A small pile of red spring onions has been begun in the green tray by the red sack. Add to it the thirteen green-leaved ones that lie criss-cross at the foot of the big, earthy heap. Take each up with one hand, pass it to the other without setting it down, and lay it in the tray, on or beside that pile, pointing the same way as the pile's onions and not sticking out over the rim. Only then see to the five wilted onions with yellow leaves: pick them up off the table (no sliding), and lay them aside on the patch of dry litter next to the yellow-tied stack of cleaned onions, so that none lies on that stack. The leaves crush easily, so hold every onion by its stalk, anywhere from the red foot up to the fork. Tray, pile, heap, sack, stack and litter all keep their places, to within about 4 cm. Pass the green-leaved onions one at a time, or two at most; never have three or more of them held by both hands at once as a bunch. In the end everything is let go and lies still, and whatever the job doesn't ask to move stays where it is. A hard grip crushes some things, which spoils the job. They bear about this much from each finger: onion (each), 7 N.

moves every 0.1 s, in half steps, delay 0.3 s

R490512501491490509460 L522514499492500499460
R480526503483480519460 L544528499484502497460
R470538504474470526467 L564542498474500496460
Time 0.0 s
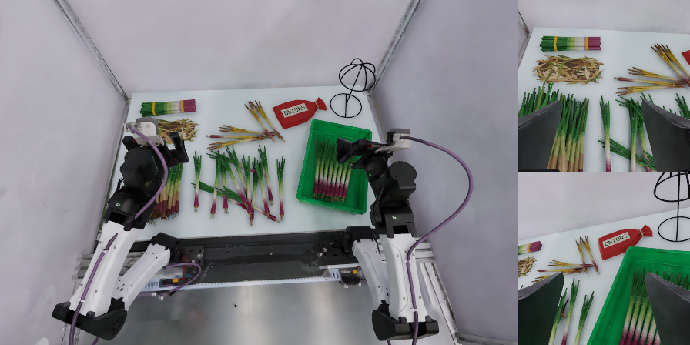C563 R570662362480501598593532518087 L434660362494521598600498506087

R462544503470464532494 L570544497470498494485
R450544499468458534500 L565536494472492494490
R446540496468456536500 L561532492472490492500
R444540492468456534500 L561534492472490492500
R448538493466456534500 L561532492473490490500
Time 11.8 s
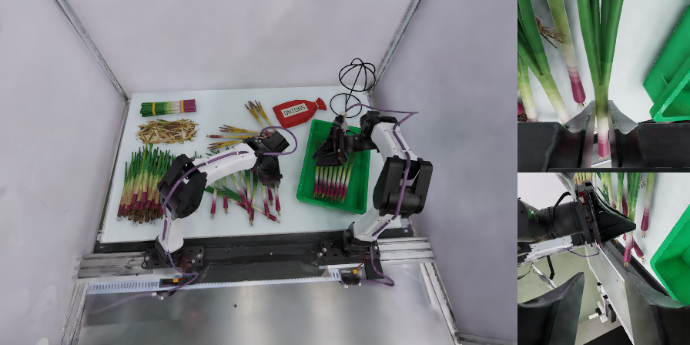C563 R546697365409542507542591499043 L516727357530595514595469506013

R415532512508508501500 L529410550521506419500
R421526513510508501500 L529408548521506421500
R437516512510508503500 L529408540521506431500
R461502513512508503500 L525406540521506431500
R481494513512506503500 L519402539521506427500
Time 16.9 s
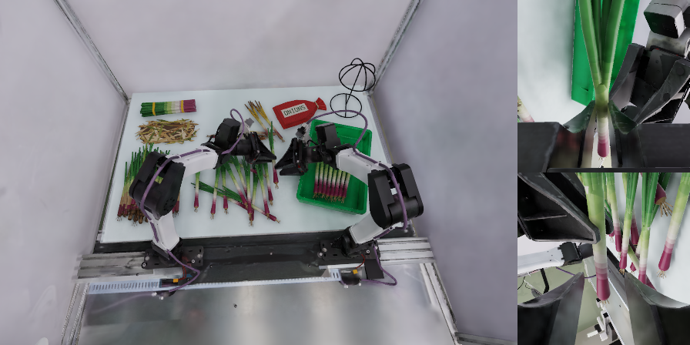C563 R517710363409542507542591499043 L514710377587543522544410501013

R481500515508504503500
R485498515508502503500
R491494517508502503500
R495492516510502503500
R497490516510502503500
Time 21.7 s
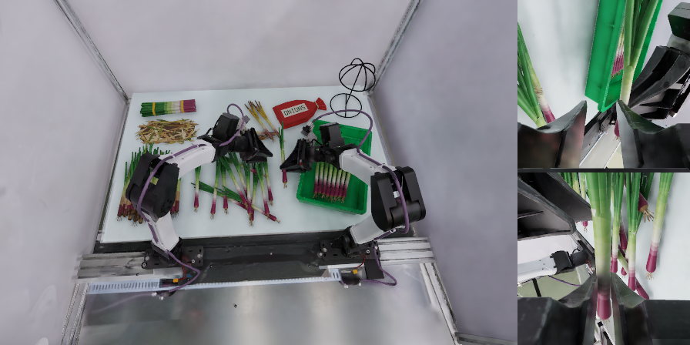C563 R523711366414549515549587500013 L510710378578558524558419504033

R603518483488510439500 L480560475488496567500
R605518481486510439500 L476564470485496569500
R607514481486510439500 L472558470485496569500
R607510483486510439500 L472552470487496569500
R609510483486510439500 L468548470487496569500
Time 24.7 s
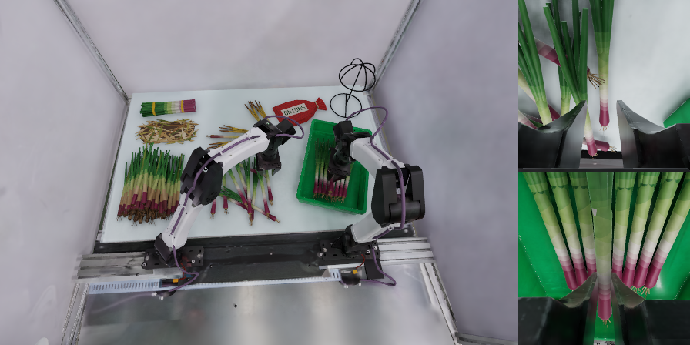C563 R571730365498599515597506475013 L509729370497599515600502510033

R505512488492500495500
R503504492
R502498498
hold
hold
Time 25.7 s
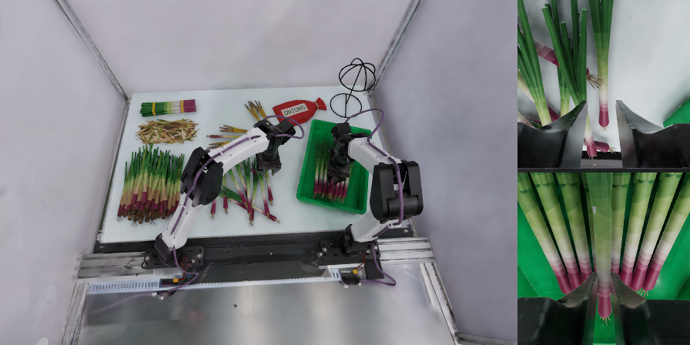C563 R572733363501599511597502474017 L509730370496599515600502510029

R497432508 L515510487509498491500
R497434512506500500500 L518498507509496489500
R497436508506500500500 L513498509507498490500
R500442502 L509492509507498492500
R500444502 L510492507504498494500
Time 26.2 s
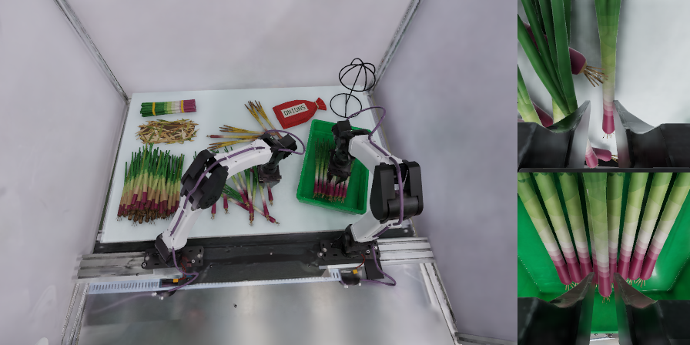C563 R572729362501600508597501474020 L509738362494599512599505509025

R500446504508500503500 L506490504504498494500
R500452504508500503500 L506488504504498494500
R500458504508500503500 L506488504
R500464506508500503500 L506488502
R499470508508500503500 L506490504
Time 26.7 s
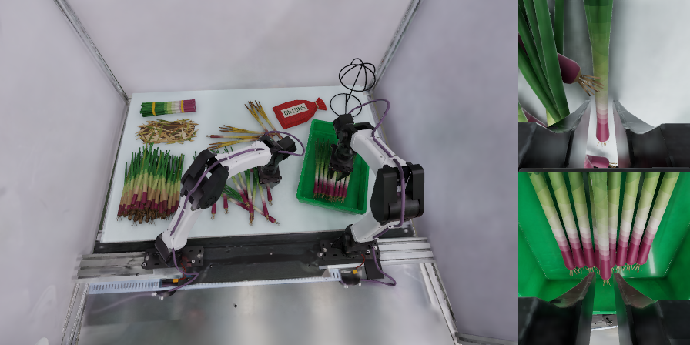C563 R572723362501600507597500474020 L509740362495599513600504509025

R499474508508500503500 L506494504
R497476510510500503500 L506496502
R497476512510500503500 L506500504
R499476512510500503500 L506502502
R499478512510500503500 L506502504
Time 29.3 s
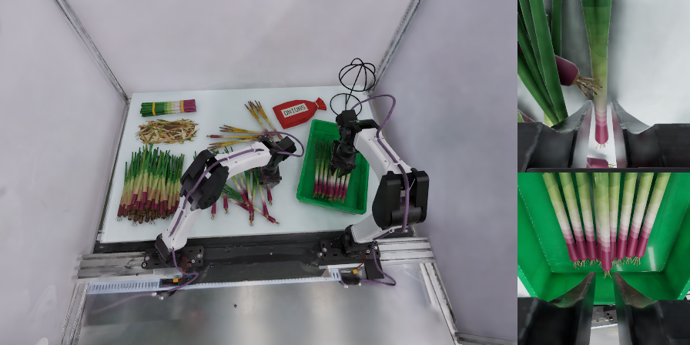C563 R572717363501599511597502474020 L510741362497599514600502509017

hold
R492482501500500504523 L500490498
R484460505499498508523 L500480498
R459454511505494522516 L500458494
R439454516510490537500 L501438492
R421470513509488551500 L503420490503500492500
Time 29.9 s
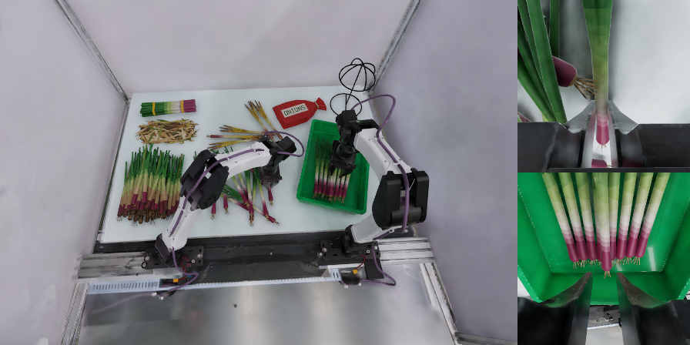C563 R572717363501599511597502474034 L510741363497599515600501510013

R411476514510486559500 L507404490505502480500
R404474522514484563500 L508404495508502464500
R402476528518482565500 L510412495509502451500
R402476528518482565500 L514428501510502441500
R400480523516482567500 L521440511510504435500
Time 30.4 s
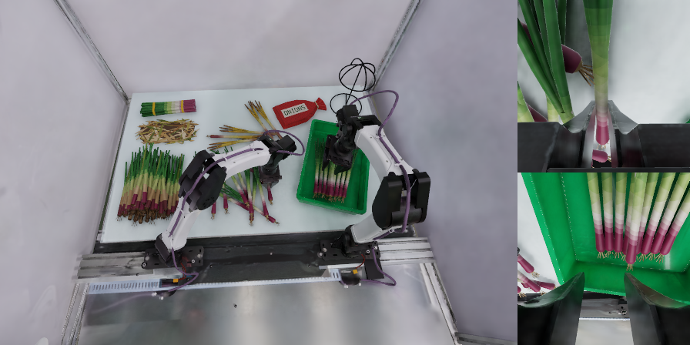C563 R563712365483598513595520477043 L510736361498599514599500510013

R400478525516482567500 L527442522512504433500
R400476525513480569500 L534438524515506431500
R400476527511480569500 L540432525517508427500
R398476527509480571500 L540428525517510425500
R398476523509480571500 L540424527519510425500
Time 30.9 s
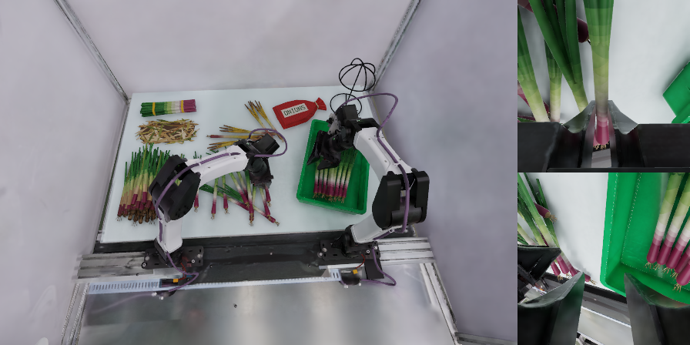C563 R549711369452586518585550486043 L507730358525595517596473512013

R398472521509480573500 L540422529519510425500
R402468522509480571500 L540420529519510425500
R412464522510482567500 L540418527519510429500
R429464517508484557500 L536420526518508439500
R451464511507486543500 L536414526520508437500
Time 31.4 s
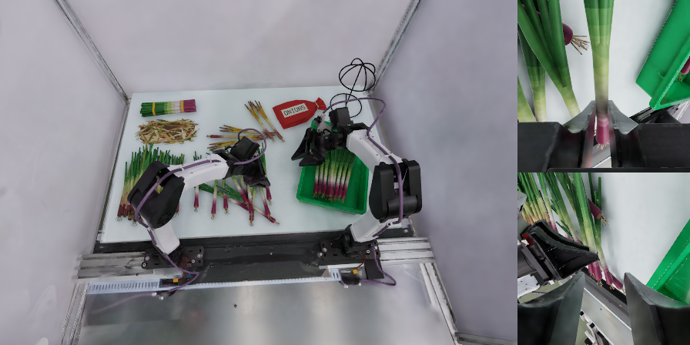C563 R533711374425565515565576493043 L509727359555581520581443511013

R470468504508488531500 L534412526520508433500
R482472499507490522500 L528410526518508441500
R488478495505490518500 L526410528517508453500
R491484491503492514500 L528410530518508465500
R493486491503492512500 L522420524516508473500
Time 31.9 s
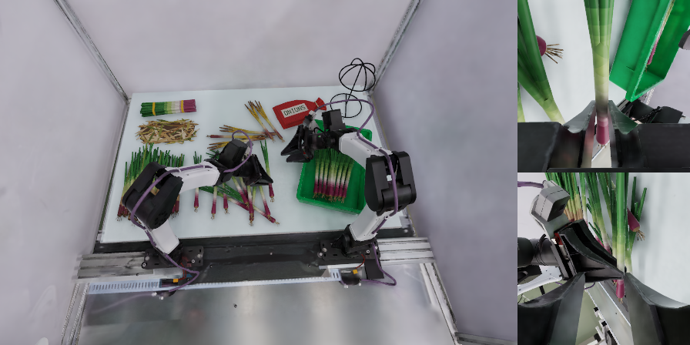C563 R524709377413547513547588497043 L511724360576562522561422509013

R495490492503492510500 L518426523514506477500
R496492494501494508500 L516428527513506479500
R498494496502496506500 L516426529513506479500
L516430527515506481500
L514436525515506483500
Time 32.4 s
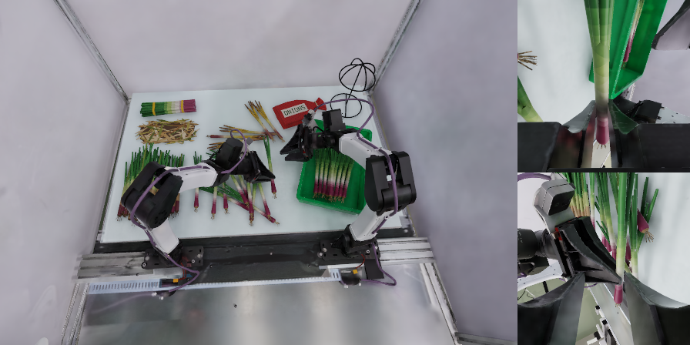C563 R523707377410543512543590499043 L513719362583552523551415508013

L513442521513504485500
L511446519513504487500
L511446519513504487500
L511446519513506487500
L511450519513504487500
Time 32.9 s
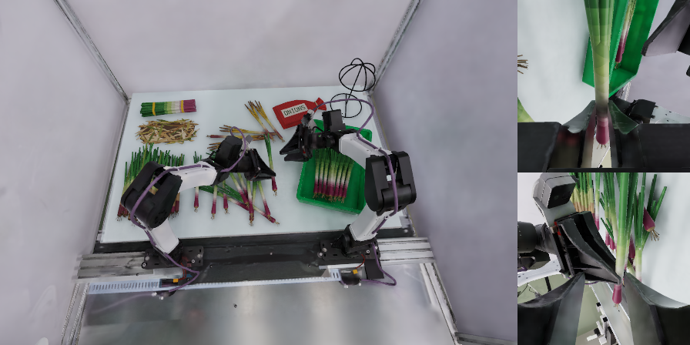C563 R522706376409540510540591500043 L514716363584549523549413508013

L507462513511504491500
L504478502508502495500
L500490498
L500494498
hold
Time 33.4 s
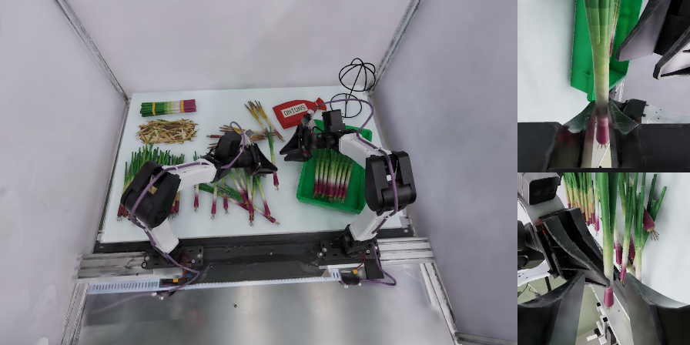C563 R522707376409540510540591500043 L515711366587544524544410503013

L498506498
L498508498
L498508498
L498508498
L498508498
L498508498
L498508498
L498508498
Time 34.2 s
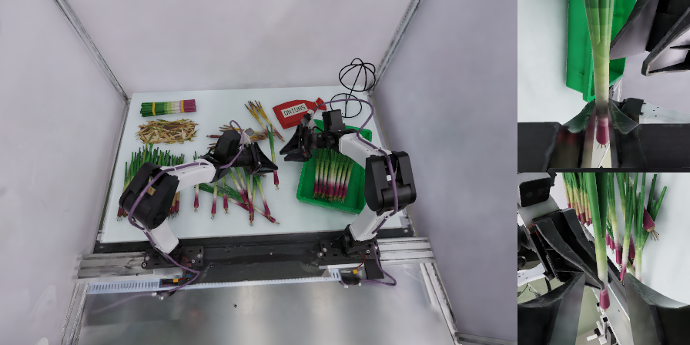C563 R522707376409540510540591500043 L515709366588542524543410501013

L498506498
L498506498
L498506498
L498506498
L498504500
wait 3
R484504497500498500500
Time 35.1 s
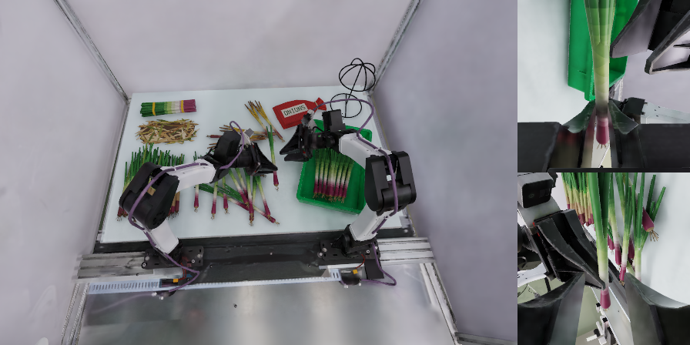C563 R522707376409541511541591500043 L515709366587542524543410501013

R470508496502496500500
R472508496
R468510498
R472508504
R474506506
R474504506502502502500
R476502506
R478502507
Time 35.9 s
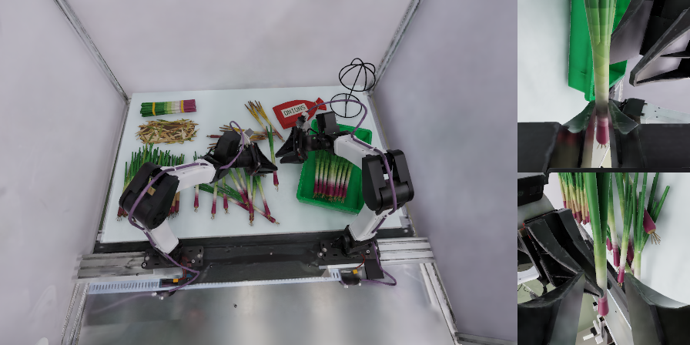C563 R518709375409541508542591502043 L515710366587543524544410501013

R478504507
R480504505
R486500507
R489496507
R493494508
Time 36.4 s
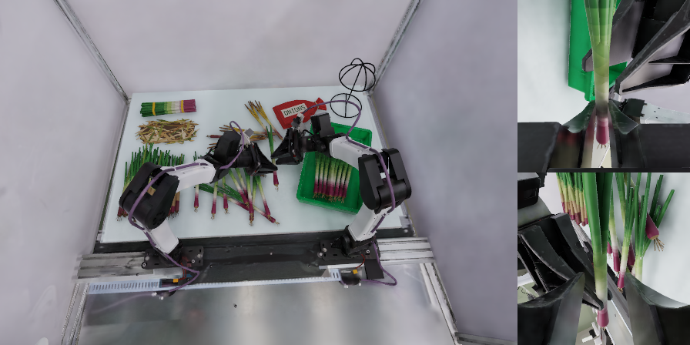C563 R514711375409542508542591503043 L515710366587543524544410501013

R494494506
R494494506
R494494506
R496496504
R496498502
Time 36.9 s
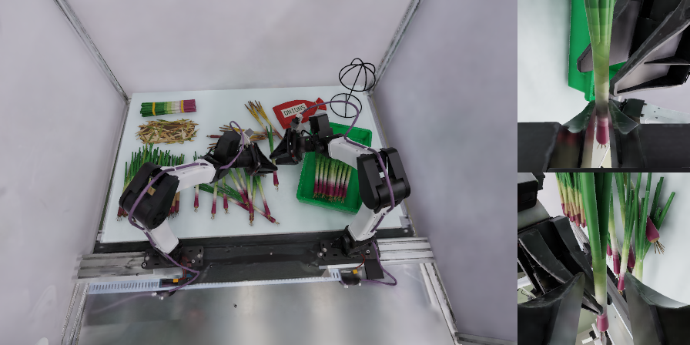C563 R513711375409542509542591503043 L515710366587543524544410501013

hold
hold
hold
hold
hold
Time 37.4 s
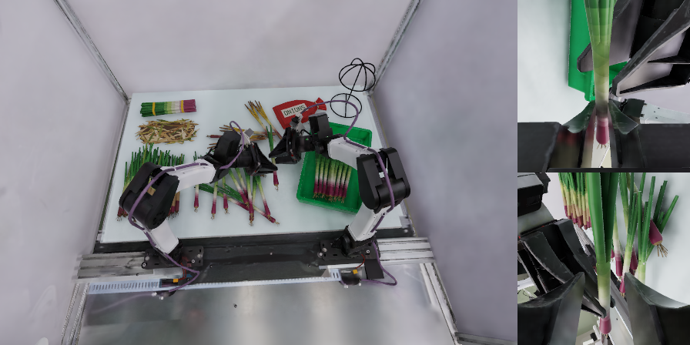C563 R513711376409540510541591503043 L515710366587543524544410501013

R502500500500498500469
R502500500502498500469
R502500500500498500477
hold
hold
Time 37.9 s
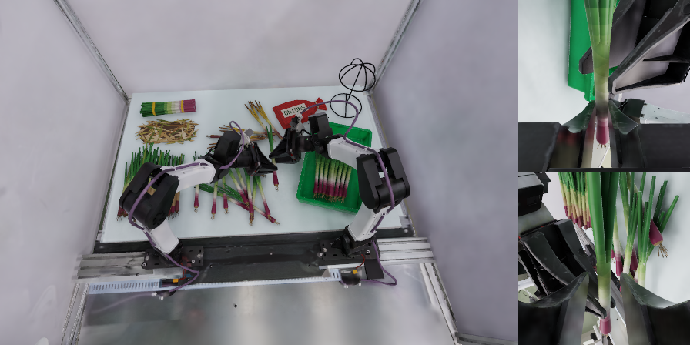C563 R513711376409540509541591503024 L515710366587543524544410501013

hold
L502500500500500500522
L502500500500500500522
L502498500500500500516
R498492500
R498492502
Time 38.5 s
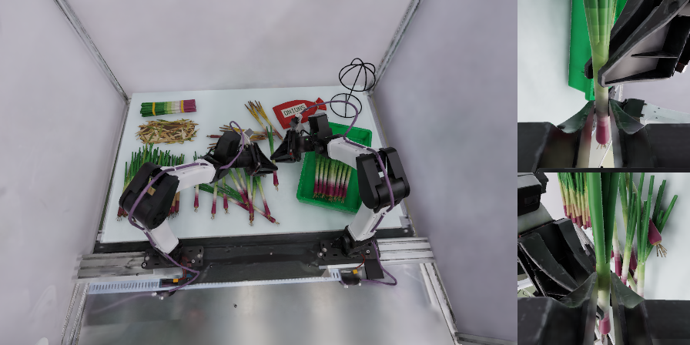C563 R513711375409541509541591502013 L515710366587543524544410501025

R498490502
R498490502
R498490502 L478490499
R498492502 L454480493
R524494500502500498500 L453480485499500516500
R552496497502502496500 L458486475496500530500
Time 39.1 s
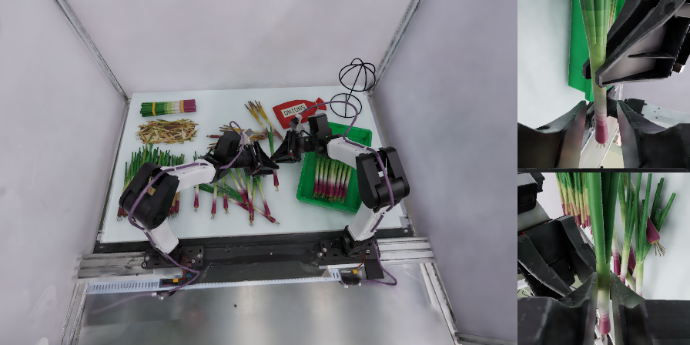C563 R513712375409541509542591502013 L515710366587543524544410501034

R579498493501504484500 L474502464493500544500
R599496493502508472500 L482514467491498551500
R573490489504506476500 L488520469491500542500
R573490485504506468500 L486524469491498546500
R581502483503508462500 L484524469491496547500
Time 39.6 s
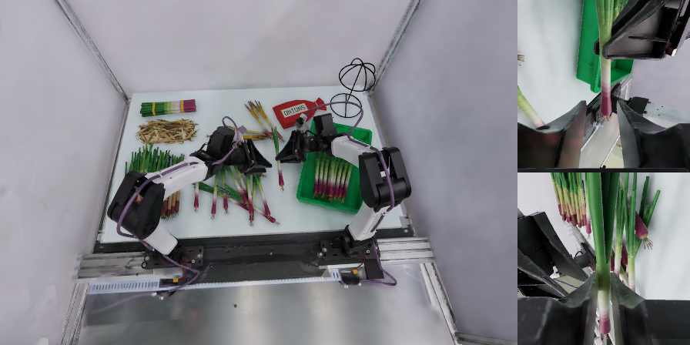C563 R519713376411544509544590501013 L508706365581552526554416503034

R569508487498508466500 L490516475495496540500
R583508489499510462500 L494516476495496542500
R589508484499510460500 L488526475493494548500
R573508485498508466500 L487524481491496540500
R585504486499510462500 L489528479491496544500
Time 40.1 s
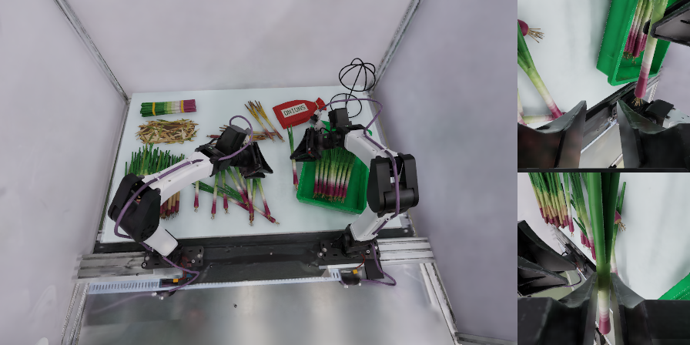C563 R532710376418556513557582500013 L508707360566571525572431506034

R589504484499508458500 L484540475489494549500
R575504485498506464500 L485538477489496543500
R587504484499508462500 L488536473489494545500
R594506480495510458500 L482538475487492549500
R577504481496508464500 L483532481489492541500
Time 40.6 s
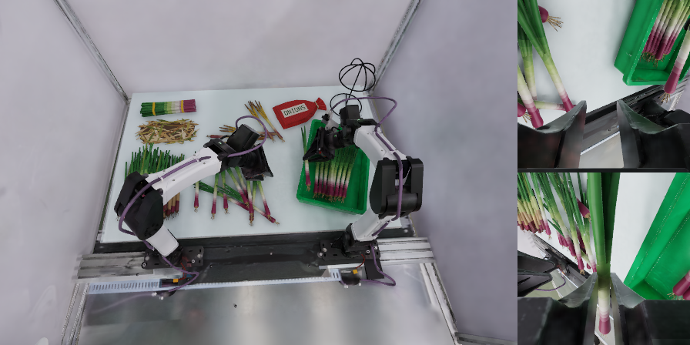C563 R545711375430570516570571497013 L508708357549584524585448508034

R585502482497508462500 L485536479489492545500
R592502480495508458500 L478540476487490551500
R577500481494508464500 L481532481489490543500
R587500482495510460500 L481536481489490545500
R594502478491510457500 L472540476489490551500
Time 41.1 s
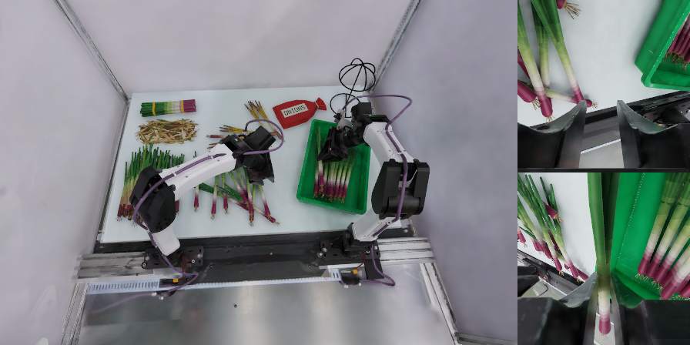C563 R557711375444581518581558492013 L508711354530593521594468509034

R580502479492508463500 L475532482489490543500
R590500480493508461500 L475550480491492538500
R596504478491508457500 L468566476492492534500
R580502477490506463500 L471556480494492526500
R590510480489508461500 L475548482495494522500
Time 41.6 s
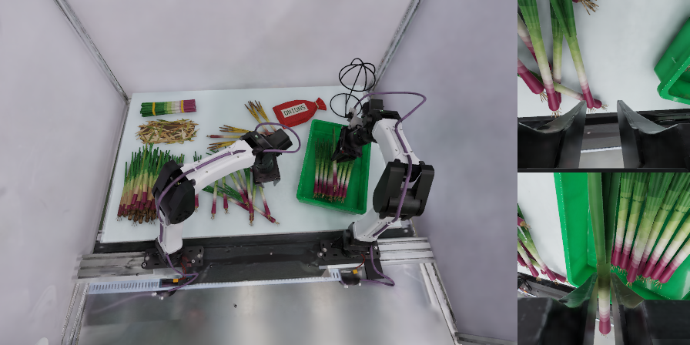C563 R570711374460590519590542487013 L509715352509598518599488512034

R596520478487510457500 L479538485495494518500
R580522479486508465500 L483528489495496514500
R576544479485510461500 L485526489495496514500
R567564480483510459500 L485526487495496514500
R555560482484508465500 L485524487495496514500
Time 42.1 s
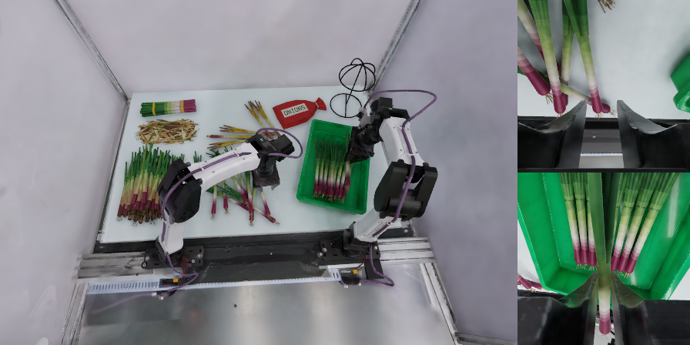C563 R583711373478596518595526483013 L507719351502599517599495514034

R543572483486508471500 L487518489495498510500
R533572486489508477500 L490508493498498506500
R527574488491506479500 L494500498
R523564487491506483500
R519556489493506486500
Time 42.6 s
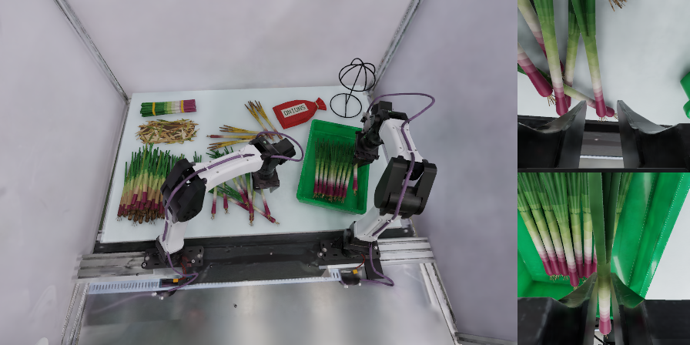C563 R591718372492599514597511480013 L506723350497599515599501515034

R517548491495506488500
R513546487495506488500
R513544485495506490500
R511540485493506489500
R511538485493506489500
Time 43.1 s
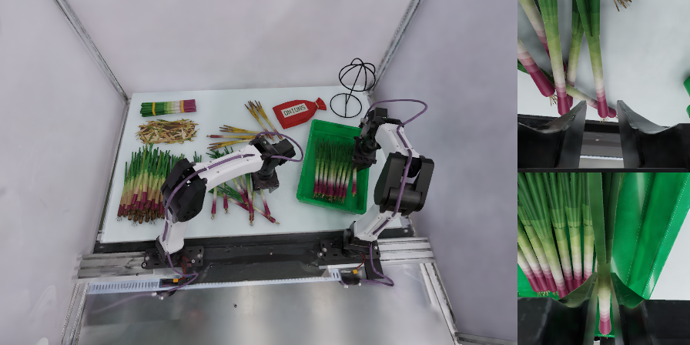C563 R592725373495599513597507479013 L506723349496599515599502516034

R511538485493506489500
R511538481493506491500
R511536479491506491500
R511532481491506491500
R511528481493506491500
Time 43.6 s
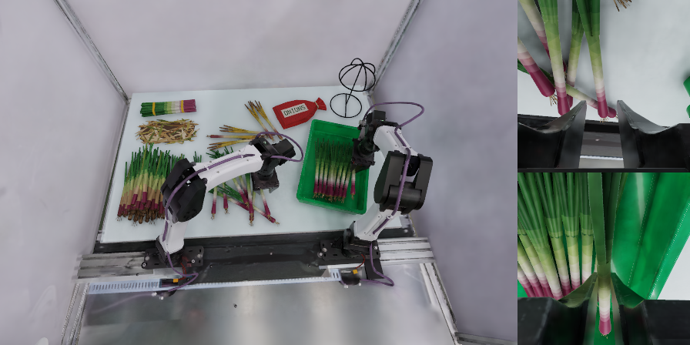C563 R592729373496599514598507479013 L506723349496599515599502516034

R511524479493506491500
R512522477493506491500
R511520479491506491500
R511520479491506491500
R509516481493506491500
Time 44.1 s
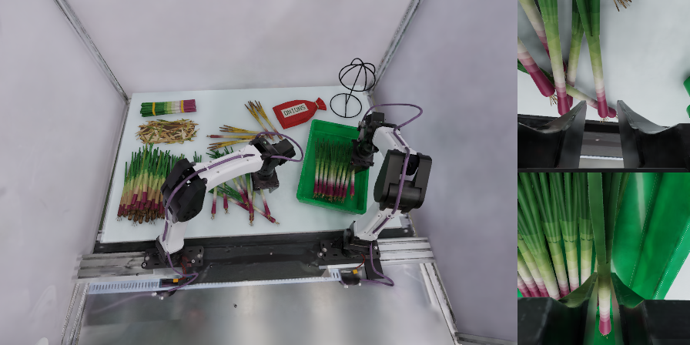C563 R593731374496599514598507479013 L506723349496599515599502516034

R507512484494504494500
R505506492496504496500
hold
hold
hold
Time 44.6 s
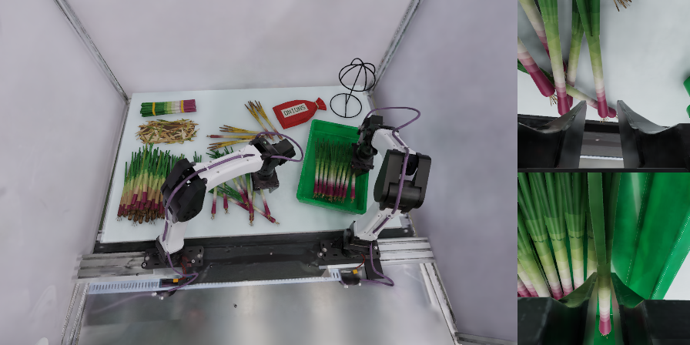C563 R594733371499599511597503477013 L506723349496599515599502516034

hold
hold
hold
hold
hold
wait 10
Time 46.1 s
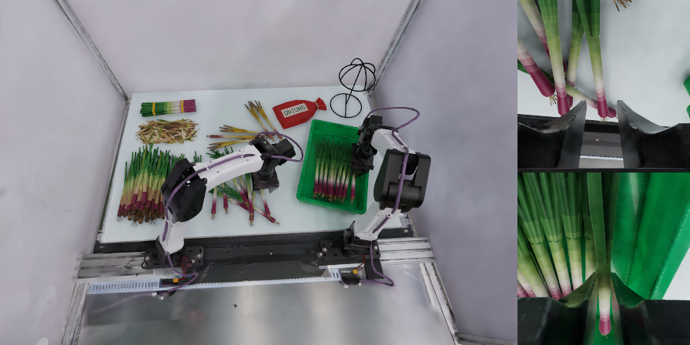C563 R594733371501599510597502476013 L506723349496599515599502516034

hold
R498500498500500500507 L493508510500496500490
R498500498500500500507 L487518519500492500490
R498486498500500500506 L483538521500488500493
R498474498 L483558521500486500500
R500452498 L485566517500488500500
R500440498 L495558516502490498500
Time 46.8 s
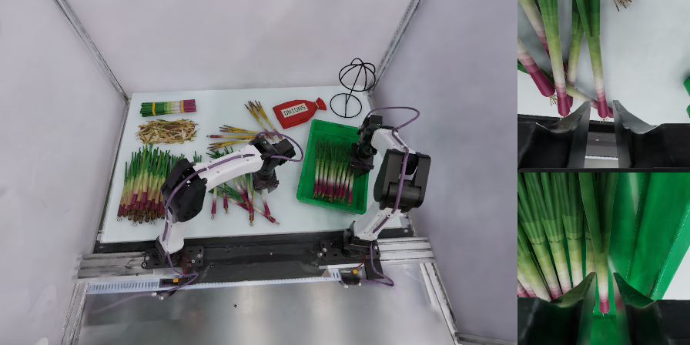C563 R594733371501599510597502476019 L505723350496599515599502516025

R498442494 L503546514502494498500
R499444490 L503538512502494498500
R497450486 L499534510
R497452488 L496534506498494502500
R497456488 L494532506498496504500
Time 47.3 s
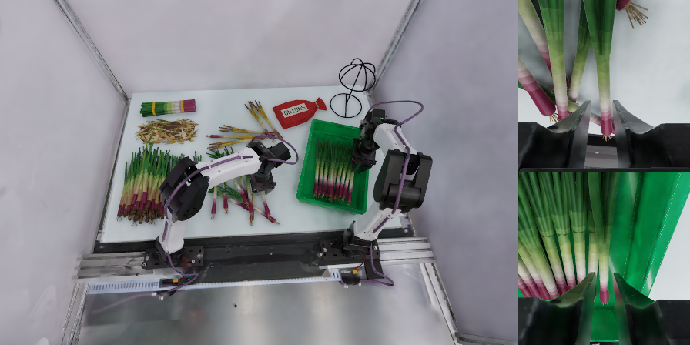C563 R594727372501599510597502476019 L503730351496599515598501520025

R499460490 L494530506498496504500
R499464490 L494532504498496504500
R499470492 L492532503498496504500
R499476492 L492536503496496504500
R499480492 L492538503496496506500
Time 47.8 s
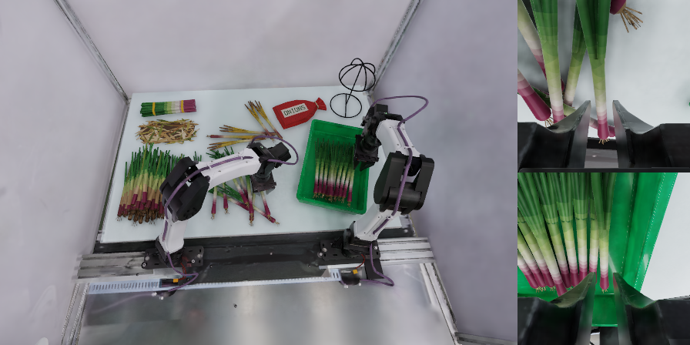C563 R594721372500600509597502476019 L504731351497599516598499520025

R498482494 L492538503496496504500
R500482496 L492542503496496506500
R500484496 L492540501496496506500
R500490498 L490538501496496506500
L490536501496496506500
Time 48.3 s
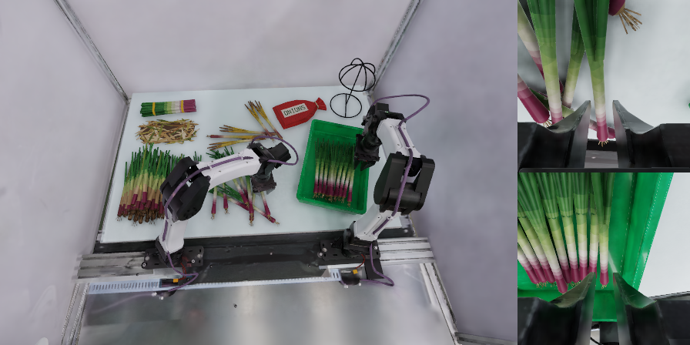C563 R594720371500600509597502476019 L504732352498599516598499520025

L490534501496496506500
L490532501496496506500
L490532501496496506500
L490530501496496504500
L492520503
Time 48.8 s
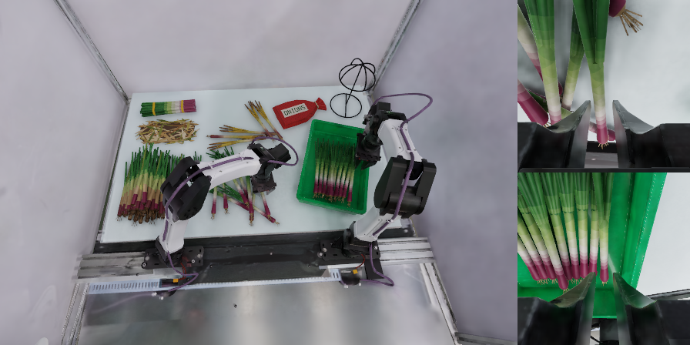C563 R594717371501599511597502476019 L504733352497599516598499520025

L498506504
L504498502
L504496500
L504496498
L504496498
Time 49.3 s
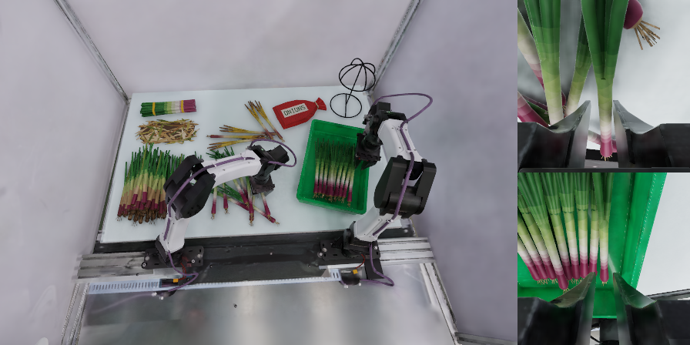C563 R594717371501599511597502476019 L502737352495599514597502522025

L502496498
L502496498
L502496498
L502496500
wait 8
L502496500502500500487
L502498500502500500487
L500498500502500500490
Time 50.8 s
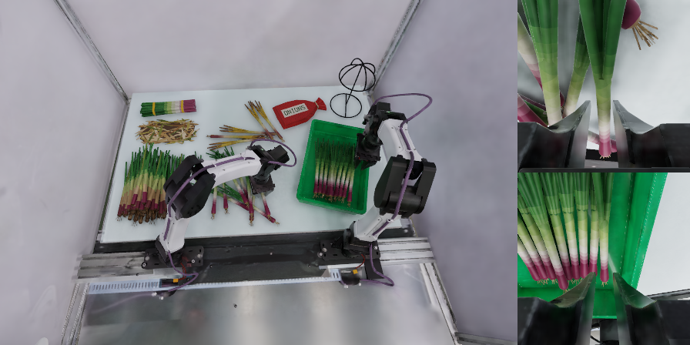C563 R594718371501599510597502476019 L503737352495599514597502522025

hold
hold
hold
R490478499502498504523 L500490500
R482456499502498506523 L498482500
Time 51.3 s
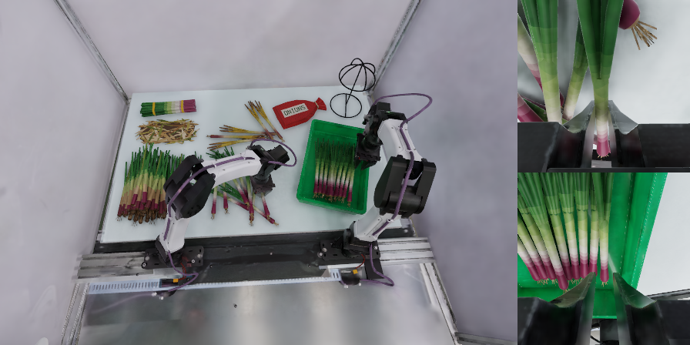C563 R594718371501599510597502476019 L503737352495599514597501522013

R452452495505496518516 L500464498
R425458487506492532500 L502448496
R399474477505490544500 L503430492502500494500
R388476472507488551500 L503418490503502490500
R384480472509488553500 L505420492506506476500
